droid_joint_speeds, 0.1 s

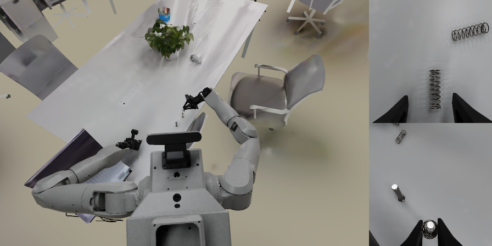R joints -54 -29 66 53 -27 6 72, 685 -63 131, -14 80 -58, 98 18 1, 15. L joints 22 72 -64 -112 76 23 -22, 468 302 50, 54 -20 -82, -36 -93 0, 46. Camera -122 -24 1362, 48 -2 -88, -7 -100 -2

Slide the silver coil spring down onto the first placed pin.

[0.01, 0.01, 0.00, -0.01, 0.00, 0.02, 0.00, 0.91, 0.00, 0.00, 0.00, 0.00, 0.00, 0.00, 0.00, 0.48]
